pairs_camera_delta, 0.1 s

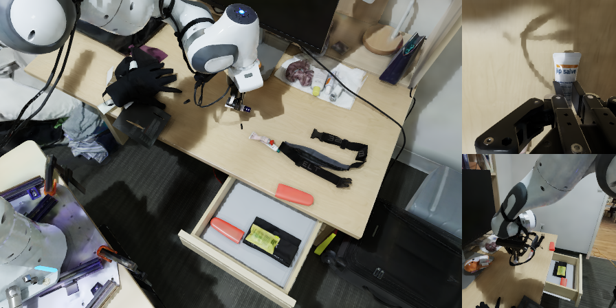R 23 -153 1054, -1 45 89, 41 -81 42, 14. Camera 931, 0 -45 -89

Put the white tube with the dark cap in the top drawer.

position x=-3 y=-1 z=-3 rotation rx=-0.1 ry=+0.0 rz=+0.3 grip=-14
